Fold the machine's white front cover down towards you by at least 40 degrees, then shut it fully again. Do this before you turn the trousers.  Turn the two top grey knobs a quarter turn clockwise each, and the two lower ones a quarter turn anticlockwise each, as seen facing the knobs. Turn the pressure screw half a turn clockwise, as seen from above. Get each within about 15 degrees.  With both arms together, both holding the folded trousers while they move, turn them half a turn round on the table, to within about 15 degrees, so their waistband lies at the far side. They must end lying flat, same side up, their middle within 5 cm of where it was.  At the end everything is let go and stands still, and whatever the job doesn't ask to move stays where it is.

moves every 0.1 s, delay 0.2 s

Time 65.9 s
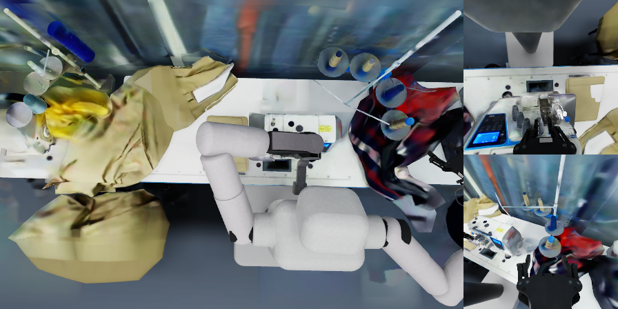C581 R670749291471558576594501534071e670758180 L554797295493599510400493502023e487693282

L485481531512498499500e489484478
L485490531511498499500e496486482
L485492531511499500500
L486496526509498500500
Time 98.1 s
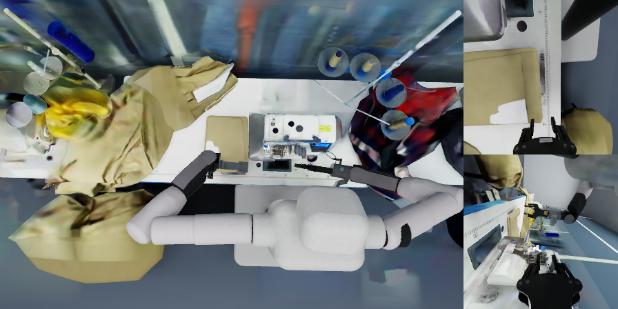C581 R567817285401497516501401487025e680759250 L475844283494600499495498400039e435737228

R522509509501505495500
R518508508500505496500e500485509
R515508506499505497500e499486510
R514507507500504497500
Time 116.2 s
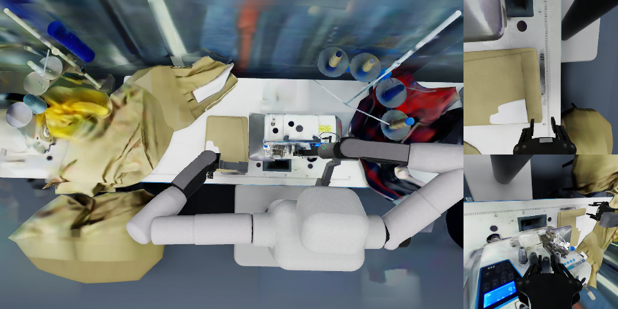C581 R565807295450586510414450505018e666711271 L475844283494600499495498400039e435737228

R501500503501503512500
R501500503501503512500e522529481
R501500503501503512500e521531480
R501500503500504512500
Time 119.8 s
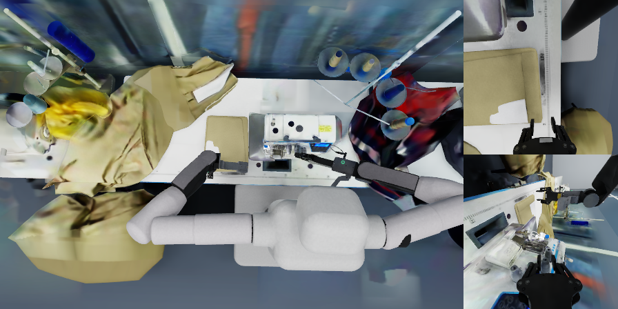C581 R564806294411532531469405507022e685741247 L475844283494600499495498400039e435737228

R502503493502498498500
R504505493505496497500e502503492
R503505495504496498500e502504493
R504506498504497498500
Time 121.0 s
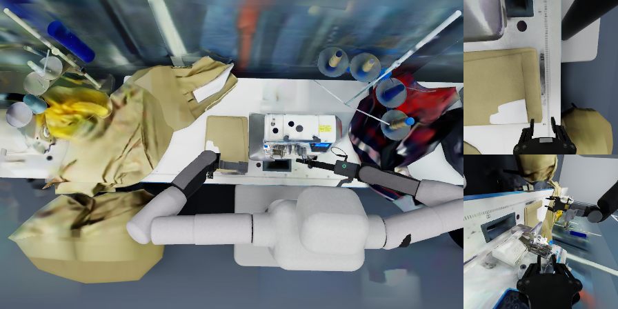C581 R566811290410535525461408489022e686742244 L475844283494600499495498400039e435737228

R502502499503498499500
R502502499503497499500
R502503500502498499500
R502503501502498499500
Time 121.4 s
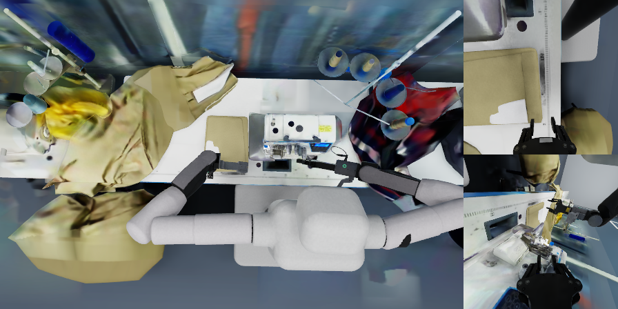C581 R567812289409535523461409484022e686742244 L475844283494600499495498400039e435737228

R501502500503497499500
R502503500503497498500
R501502500502498499500
R501502500502498499500
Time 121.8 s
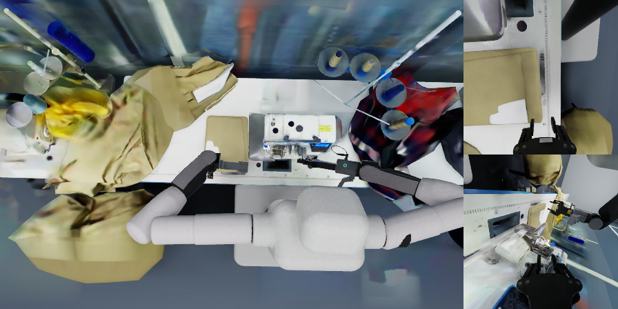C581 R568813289409536522460411480022e686742244 L475844283494600499495498400039e435737228

R501502499502498499500
R502502499503498499500
R502503499503498499500
R501502501
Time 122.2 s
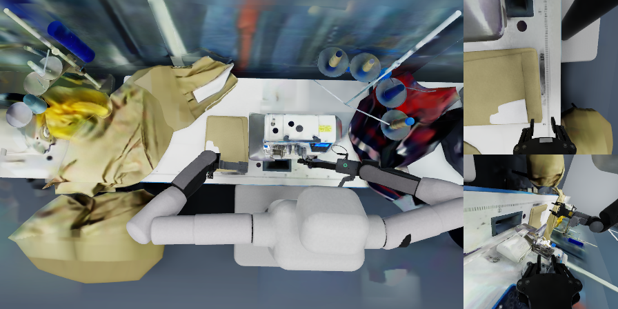C581 R568814289409537520459412476022e686742245 L475844283494600499495498400039e435737228

hold
hold
hold
hold
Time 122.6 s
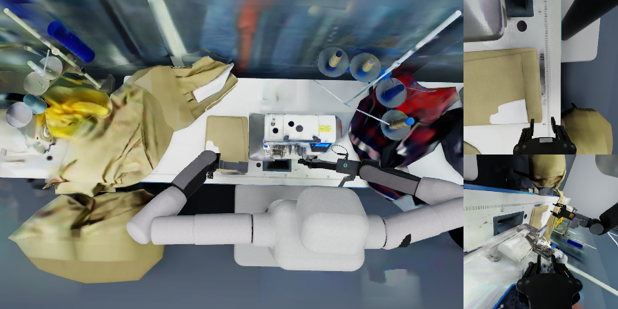C581 R569814290409537520458413474022e686742245 L475844283494600499495498400039e435737228

R500499502
R500499504
R500499505
R500500503
R500500502
R499499503
R499499503
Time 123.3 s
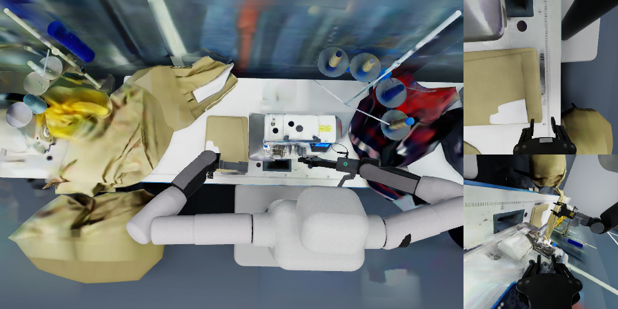C581 R569814291409537520458413474022e686742246 L475844283494600499495498400039e435737228

R500499503
R500500503
R500499504
R500499502
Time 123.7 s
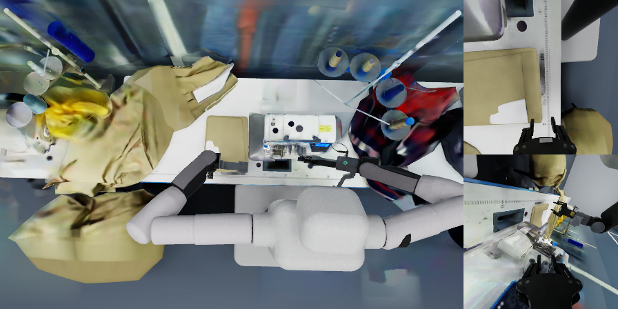C581 R569814292409537520458413474022e685742246 L475844283494600499495498400039e435737228

R500499502
R499499502
R499499503
R500499503
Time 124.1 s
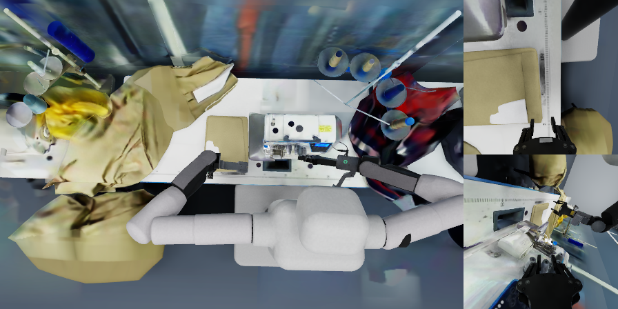C581 R569814293409537520458413474022e685742247 L475844283494600499495498400039e435737228

R500499503
R500500503
R500500502500499500495
R500500501500500500495
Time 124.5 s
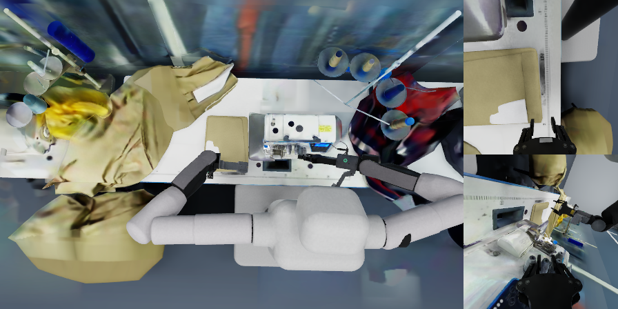C581 R569814294409537520459413474022e685742248 L475844283494600499495498400039e435737228

R500499501500500500492
R500499500500500500492
R500499500500500500495
R500499500500500500495
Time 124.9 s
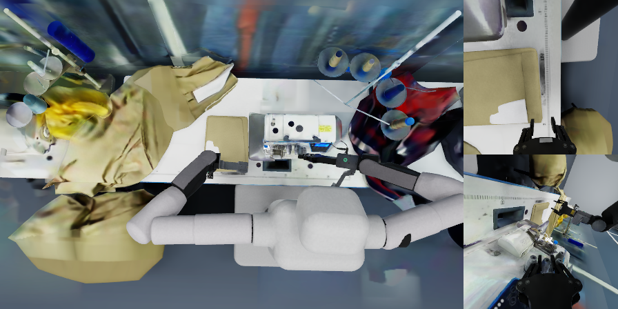C581 R569814294409537520459413474019e685742248 L475844283494600499495498400039e435737228

R500499500500500500506
hold
hold
hold
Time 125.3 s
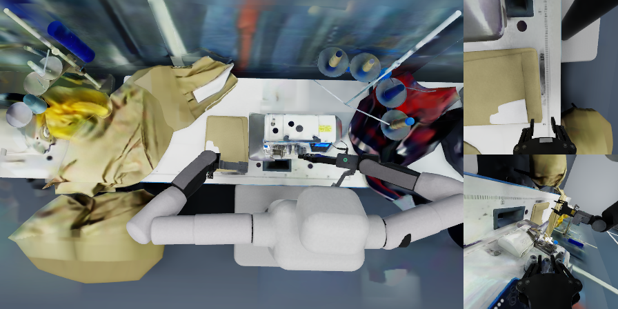C581 R569814294409537520458413474019e685742248 L475844283494600499495498400039e435737228

R500498501500500499500
R500498503499499497500
R501497503499498495500
R501496504500498494500
R500496504500499492500
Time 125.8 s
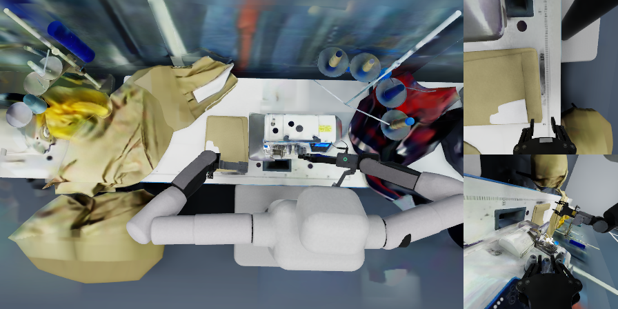C581 R569814294411542517455414475019e685741248 L475844283494600499495498400039e435737228

R500496504499499491500
R499496504500499490500
R499497504500499490500
R498497504500499489500
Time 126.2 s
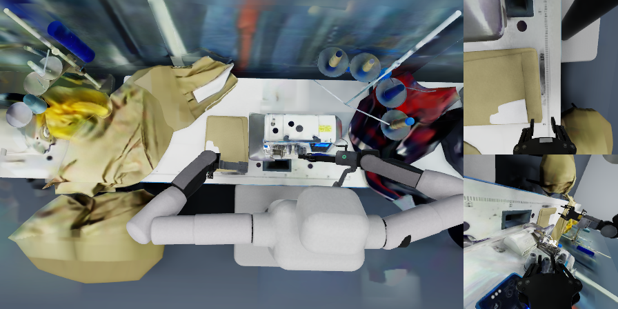C581 R570814294417554515444420477019e685739249 L475844283494600499495498400039e435737228

R498497504500499489500
R498497504501499489500
R498497504501499489500
R498497503501500489500
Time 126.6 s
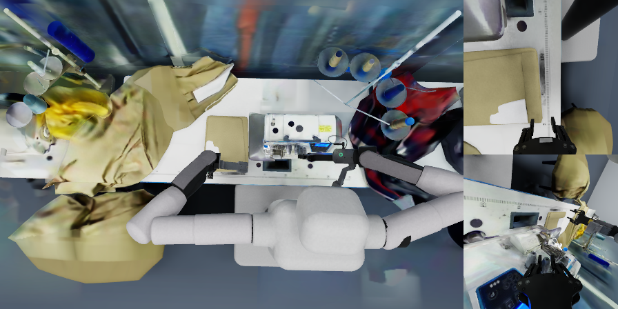C581 R570814294427567512432430478019e683737253 L475844283494600499495498400039e435737228

R498497503501500489500
R498498503502501490500
R498498503503501490500
R498498503503501490500
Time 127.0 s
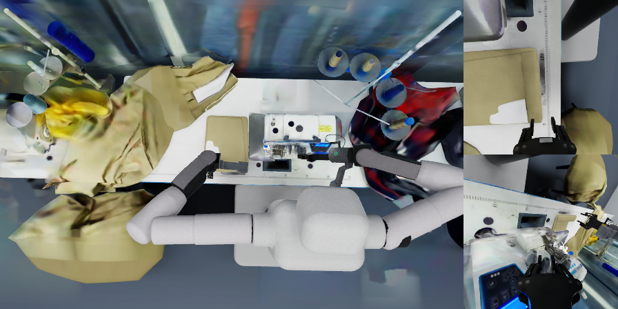C581 R570814294439578513422442479019e680734259 L475844283494600499495498400039e435737228

R498498503503502489500
R498498503504502489500
R497498502505502490500
R497498503505502490500
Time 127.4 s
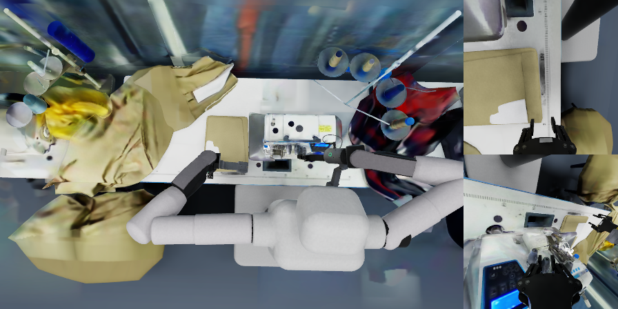C581 R570814294452586517413455480019e676731266 L475844283494600499495498400039e435737228

R498499503505502490500
R497499503504501490500
R497499503503501490500
R498499504503500490500
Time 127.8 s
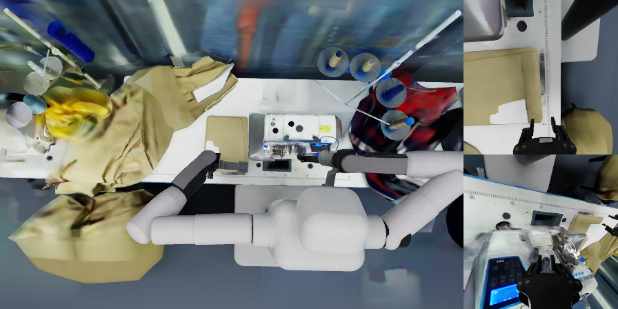C581 R570814294466591523407470482019e669728274 L475844283494600499495498400039e435737228

R498499504503500489500
R498499504503501489500
R498499504503501489500
R498499504502500489500
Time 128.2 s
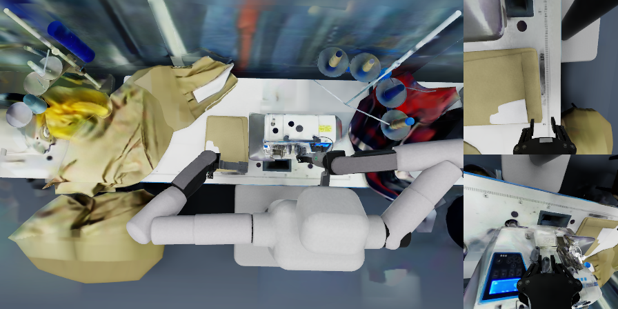C581 R571814294481595525403485482019e659724282 L475844283494600499495498400039e435737228

R498499504502500489500e463474515
R498499505502501489500e460469512
R499498505502500489500
R499499505502500489500
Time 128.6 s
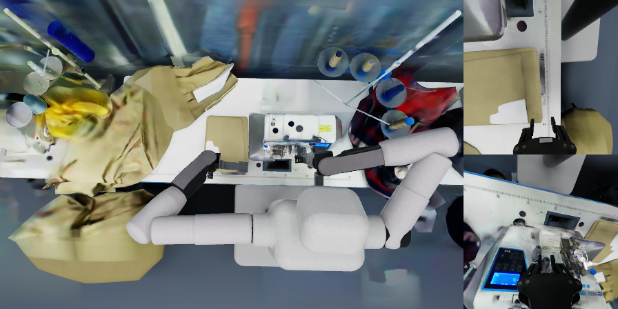C581 R571814294496597526401500484019e646718288 L475844283494600499495498400039e435737228

R498499505502500489500e459477505
R498499505502501488500e455473501
R499499506502500488500
R499499505502500489500
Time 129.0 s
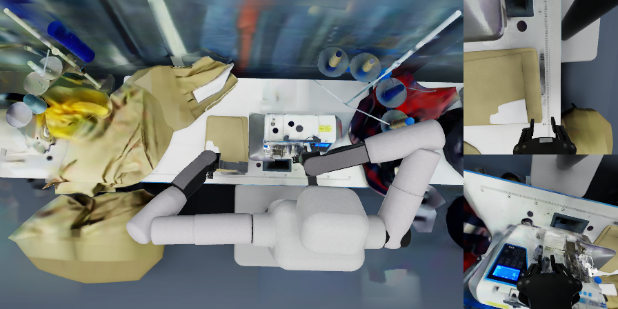C581 R571814294512596526403516484019e631710290 L475844283494600499495498400039e435737228

R499499505502500489500e461483495
R499499505501500490500e460480492
R500499505502500490500
R500499504502500492500
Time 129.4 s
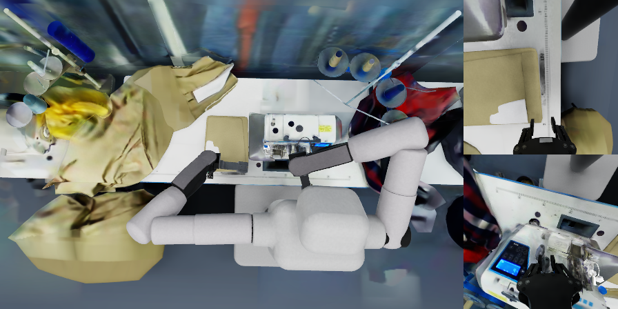C581 R571814294526593526406531485018e618705290 L475844283494600499495498400039e435737228

R500500503501500493500
R500500501501500495500e479490492
R500500500501500497500e481488491
hold
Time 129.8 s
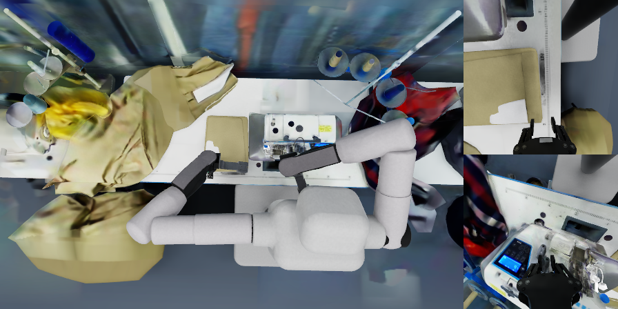C581 R571814294535590526409539485018e609703288 L475844283494600499495498400039e435737228

hold
hold
hold
hold
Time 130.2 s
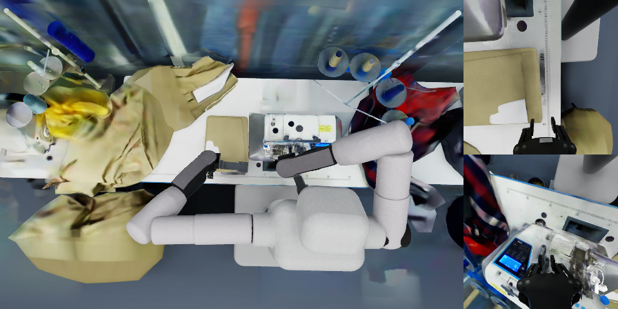C581 R571814294536590527410540485018e606700287 L475844283494600499495498400039e435737228

hold
hold
R501500501500500499514
R501500501500500499506
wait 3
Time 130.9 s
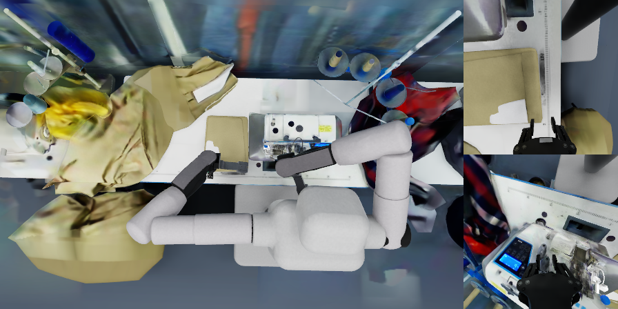C581 R571814295536589527410541485025e605700286 L475844283494600499495498400039e435737228

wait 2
R500501493
R499501487
R499501488
R495500489495500503500
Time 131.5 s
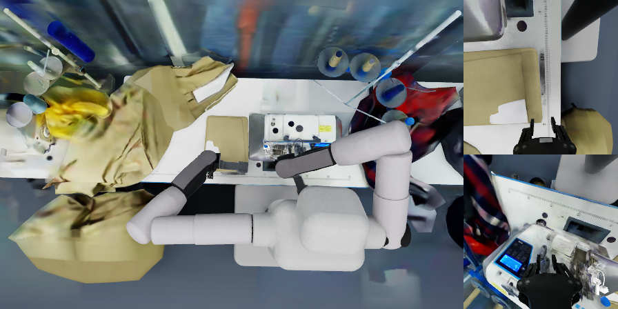C581 R571814292537589527410541485024e605700286 L475844283494600499495498400039e435737228

R492500488490499505500e511497500
R492500491491500505500e510496500
R490500497492500505515
R487502497490499506515
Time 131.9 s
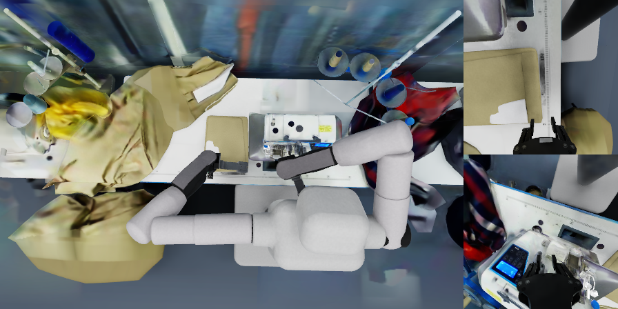C581 R569814288533593518409536480024e607701287 L475844283494600499495498400039e435737228

R485503495489499507510
R489502497493500505500
R489503498495500504500
R487505496495499505500
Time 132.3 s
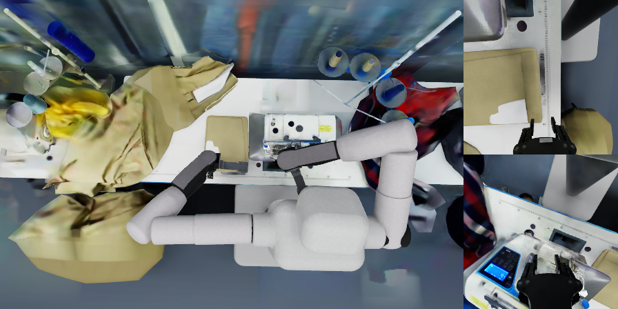C581 R565815286526596507407527474038e611703288 L475844283494600499495498400039e435737228

R485505496495499506500
R485505496495498505500
R484505497494498505500
R486505497495499505500
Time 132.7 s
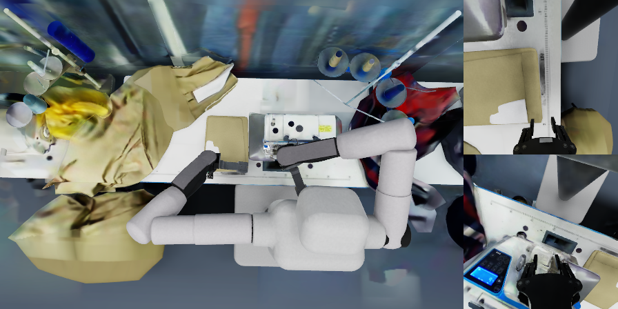C581 R560817284520598501407519470038e611706290 L475844283494600499495498400039e435737228

R486505497497499504500
R486506496497499504500
R484506496497499505500
R485506496497499505500
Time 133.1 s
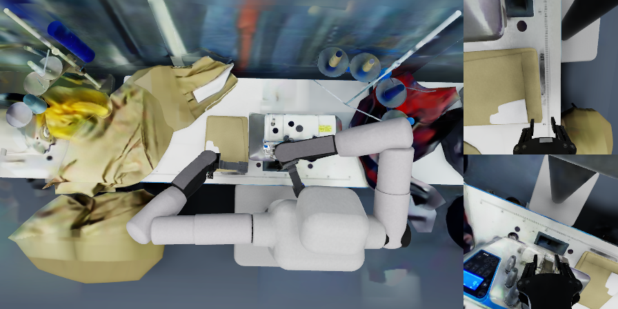C581 R555820283515599496406513467038e611709291 L475844283494600499495498400039e435737228

R485506495497498504500
R485506495497498504500e501518506
R484506495497499505500e503520507
R485506494497499505500
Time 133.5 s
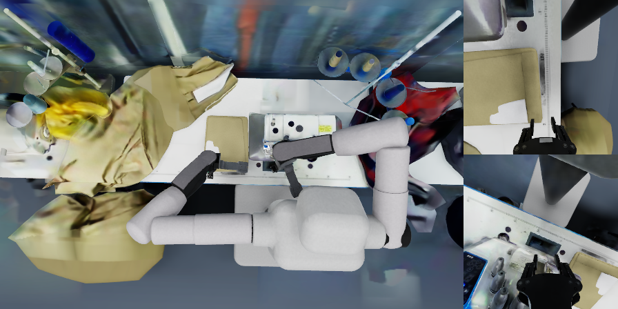C581 R550822282510599493407506464038e610713293 L475844283494600499495498400039e435737228

R486506496497500504500
R486506497498500504500
R485507497498500505500e501518505
R485507497498500505500e503521505
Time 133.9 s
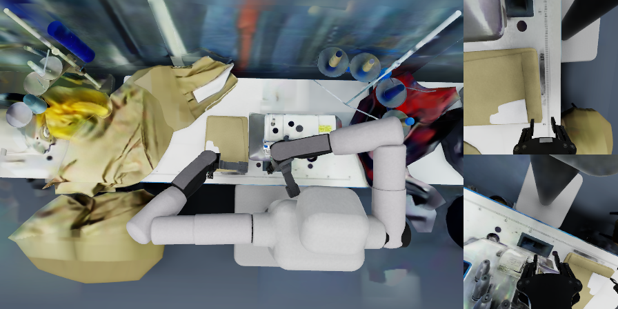C581 R545825280504599489407500463038e611719294 L475844283494600499495498400039e435737228

R485508497498501504500
R486507497498501504500
R485507497498500505500
R486507498498500505500e503521503
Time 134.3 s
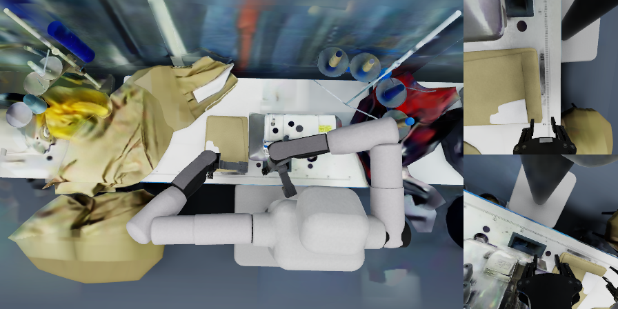C581 R539828279499599487407494463038e611725296 L475844283494600499495498400039e435737228

R486508499499501504500e504524503
R486509499499504505500
R487509501500505505500
R488508503500504505500
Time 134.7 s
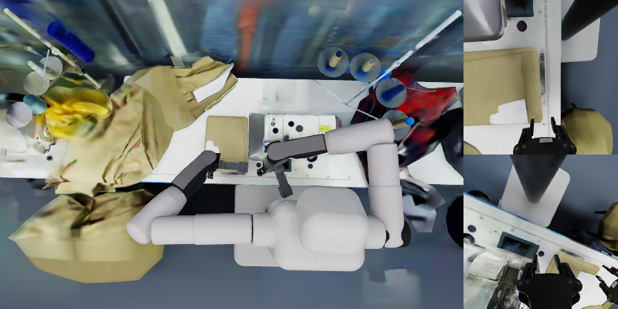C581 R534831278492599486408488464038e611731297 L475844283494600499495498400039e435737228

R488509503500504505500e507522501
R488510503500504505500e508525501
R489508500499504505500
R488506503501506505500
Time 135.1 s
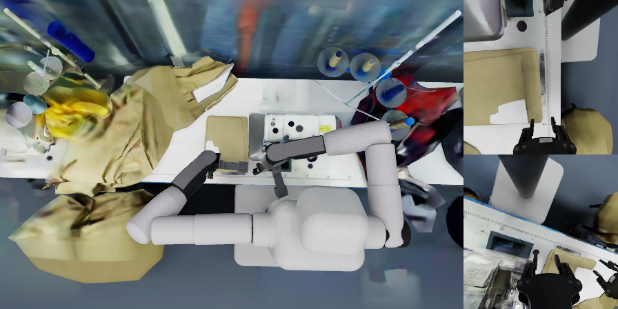C581 R529835280485598488407482468038e612737297 L475844283494600499495498400039e435737228

R487505507503507505500
R488506507503507505500e506519499
R489506506503506505500e507522498
R490505502501506505500
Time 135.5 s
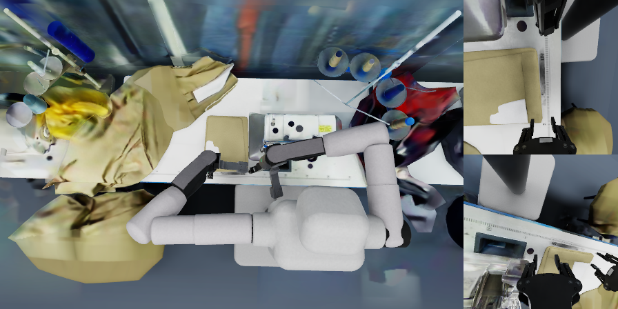C581 R524837282478597494406477474038e613742297 L475844283494600499495498400039e435737228

R491503503502506504500
R492502505503506504500
R492502505503505504500
R493502504503505503500e503515497
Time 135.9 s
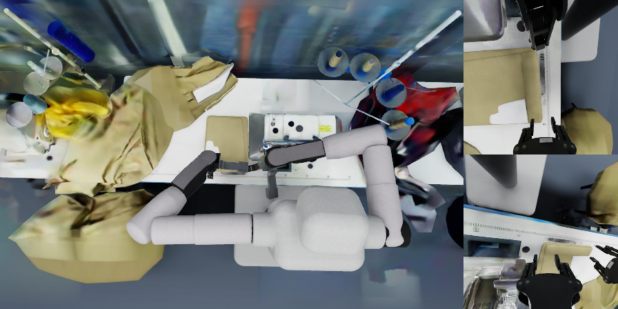C581 R521839284472596499406472481038e614748296 L475844283494600499495498400039e435737228

R494502504503505503500e503517497
R493502501501504503500
R495501502501503502500
R496502503501503502500
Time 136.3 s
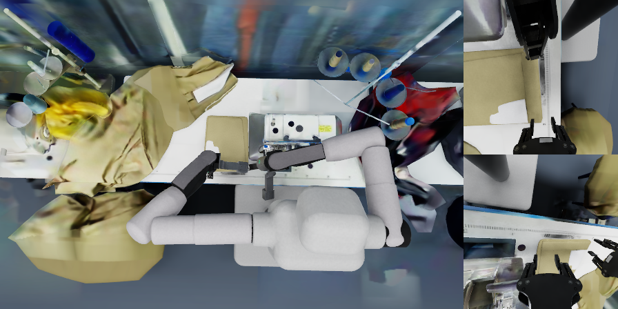C581 R518840285468595505406469485038e614752295 L475844283494600499495498400039e435737228

R497503502e502512497
R499505501e503514497
R499504501
R499504502500502501500
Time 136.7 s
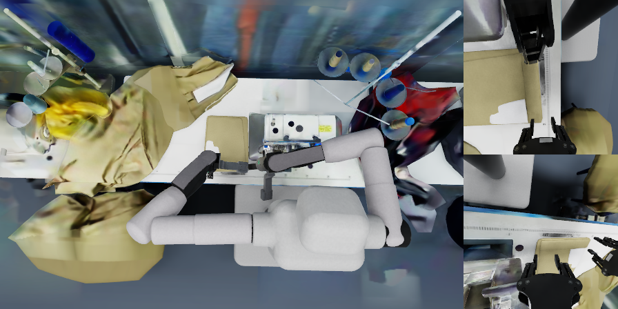C581 R517841286467594506406468486038e615754295 L475844283494600499495498400039e435737228

R499503502
R500503501
R500503502e503511497
R500504503501501500500e503513496
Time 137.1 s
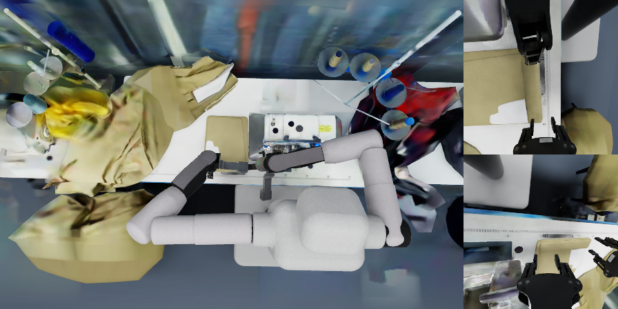C581 R517842286466594507406468487038e615757294 L475844283494600499495498400039e435737228

R499504501
R499502501
R499502502
R499502502
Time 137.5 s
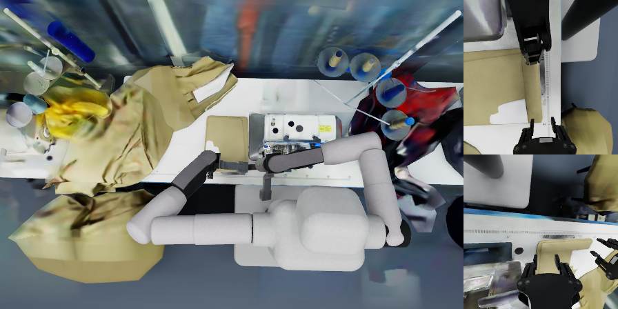C581 R517843286467594508406468487038e615760293 L475844283494600499495498400039e435737228

R500503501e503508497
R500503501e503509497
R500503500
R500502502
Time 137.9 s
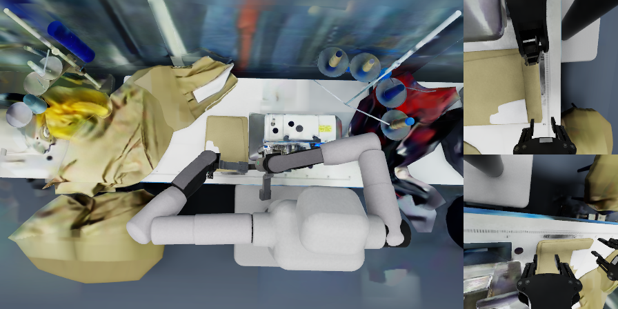C581 R517844286467594508406468487038e615761293 L475844283494600499495498400039e435737228

R500501502
hold
hold
hold
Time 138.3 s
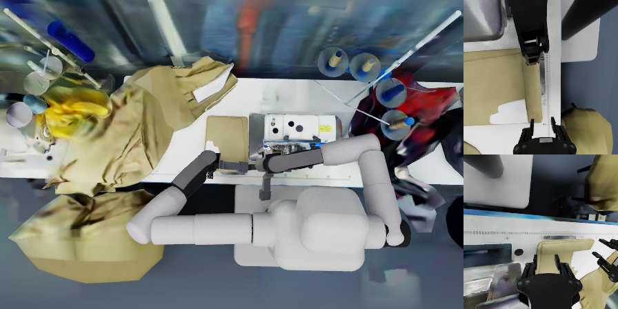C581 R517845286467594508406468487038e616763292 L475844283494600499495498400039e435737229

R500503501500501501500 L499503500
R500506501 L499507500
R501508501 L499509499
R501508501 L499508499
R501506500 L499506499
R501506499e502509496 L499505499
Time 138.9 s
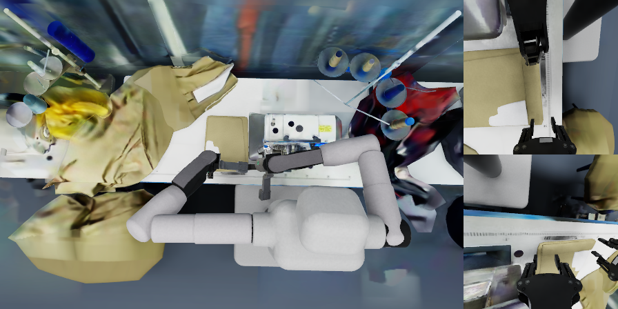C581 R516847287466594508406467488038e616764291 L475847283494600499495499400039e435737230

R500505500e502510495 L499506499500500501500
R500505499 L499506499
R500505500 L499505498
R501504500 L499505499500500500500
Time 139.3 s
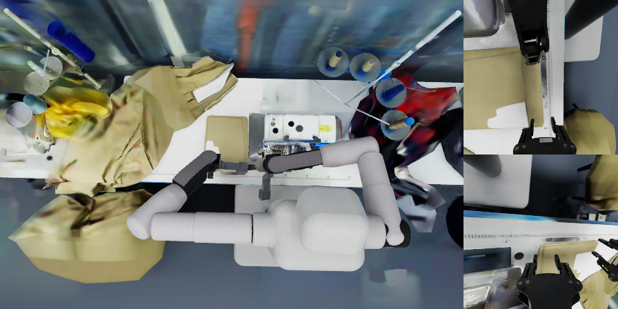C581 R516849286466594508406467488038e616766291 L475849283493600499494499400039e435737232

R501504500 L499504499
R500504500 L499504499
R500504500e502508496 L500504499
R500504500e502509496 L499504499500501500500
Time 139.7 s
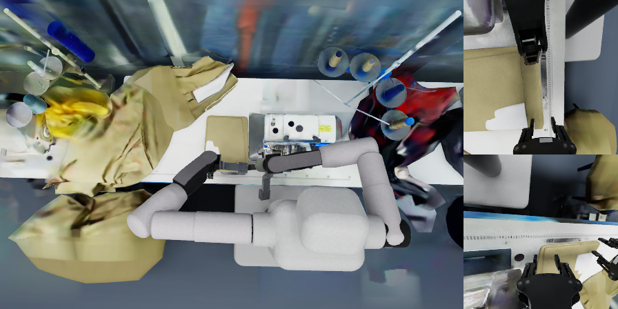C581 R517850287466594508406467488038e616767290 L475850283493600500494499400039e435737233

R500504499 L499504499
R501503500 L499504499
R501503500 L499504499
R501503500 L499503499
